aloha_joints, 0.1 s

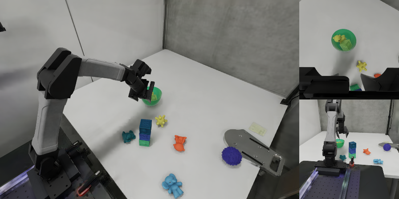R joints 2 122 89 -24 -5 -23, 496 18 173, 54 10 -84, 41 -90 15, 74. Camera 108 -412 731, 52 51 -69, 70 -71 0
[0.042, 2.126, 1.547, -0.417, -0.083, -0.401, 1.00]

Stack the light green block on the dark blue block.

[0.100, 2.263, 1.734, -0.468, 0.013, -0.279, 0.99]
